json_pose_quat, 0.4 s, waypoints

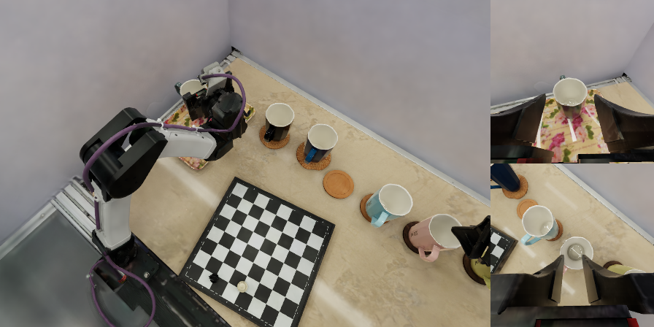R 519 -298 189, 59 54 -60, 67 -74 -1, 33. L 454 419 160, 27 96 -1, 96 -27 0, 88. Camera 142 -1 762, 32 27 -91, 62 -78 -1
{"right": {"position": [0.519, -0.298, 0.189], "rotation": [0.162, -0.836, -0.321, -0.414], "gripper": 0.033}, "left": {"position": [0.454, 0.419, 0.160], "rotation": [0.424, -0.565, -0.428, -0.564], "gripper": 0.088}}

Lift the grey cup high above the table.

{"right": {"rotation": [0.162, -0.837, -0.321, -0.413], "gripper": 0.034}, "left": {"position": [0.456, 0.428, 0.127], "rotation": [0.424, -0.562, -0.431, -0.564], "gripper": 0.089}}
